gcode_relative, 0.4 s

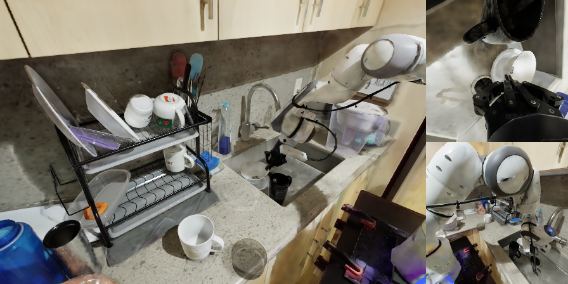R 575 -218 118, 29 30 -91, 65 64 42, 5. Camera 223 600 790, 57 -64 -52, -75 -66 -2

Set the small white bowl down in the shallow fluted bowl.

G91 G1 X-0.1 Y-0.5 Z-9.0 A0.1 B0.0 C0.3 S0.4
